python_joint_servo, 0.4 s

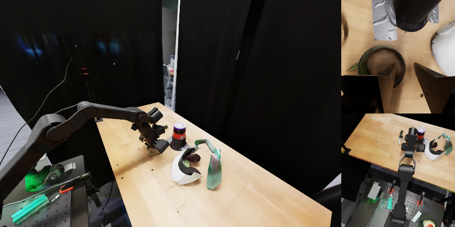R joints 15 141 114 -44 14 -1, 539 101 28, 36 -15 -92, 19 -95 23, 36. Camera 332 -320 501, 48 74 -47, 85 -53 3
arm.servo_j([0.259, 2.467, 1.984, -0.760, 0.237, -0.016])
arm.gripper.move(0.036)

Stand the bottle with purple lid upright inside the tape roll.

arm.servo_j([0.262, 2.315, 1.735, -0.503, 0.248, -0.016])
arm.gripper.move(0.062)
